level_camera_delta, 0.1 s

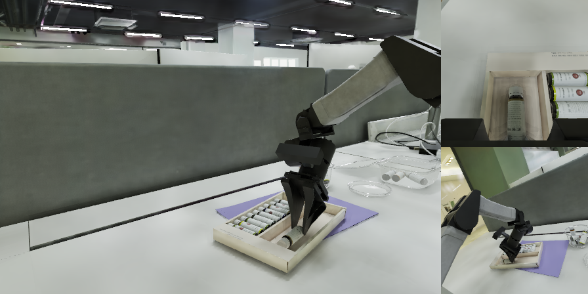R 166 307 570, -48 70 -53, -73 2 68, 21. Camera 330, -1 21 98, 100 3 0

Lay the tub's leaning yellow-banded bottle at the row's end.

R499497501500500500497
